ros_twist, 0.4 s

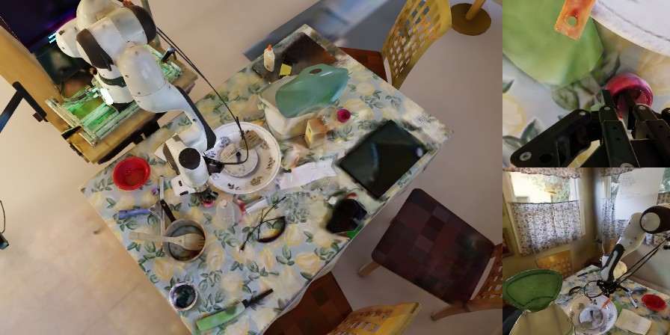R 573 -106 33, 1 1 -100, 94 35 1, 13. Camera 1058 -374 1369, -29 33 -90, 75 66 0

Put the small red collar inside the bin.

twist: {linear: {x: -0.013, y: 0.008, z: 0.187}, angular: {x: 0.00, y: 0.01, z: 0.00}}
gripper: {position: 0.000}
